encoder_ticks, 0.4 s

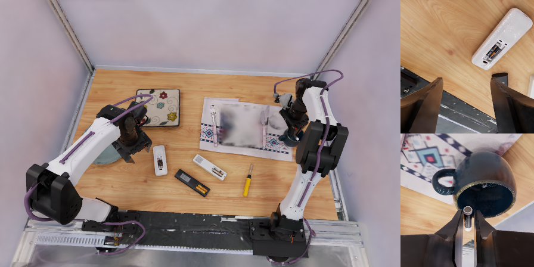R joints -10 121 104 -72 0 -39, 371 -393 89, 0 -1 -100, 50 -87 1, 9. L joints -21 83 69 -72 -9 -66, 224 213 136, 11 12 -99, 71 -70 -1, 58. Camera -106 -17 937, 47 1 -88, 4 -100 1
1939,3429,3230,1224,2045,1601,9,1808,2995,2834,1230,1947,1299,58

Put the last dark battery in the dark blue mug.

1933,3424,3267,1239,2052,1611,0,1808,2995,2834,1230,1947,1299,58
